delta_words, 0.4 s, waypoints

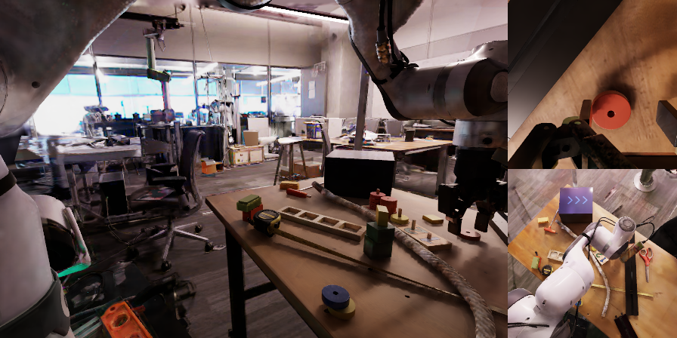R 428 242 473, -1 100 -1, -98 -1 -18, 57. Camera 265, -1 22 98, 100 3 0

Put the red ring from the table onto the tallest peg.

R right 9 down 7 away 7 tipaway 1 tipright 1 close 1
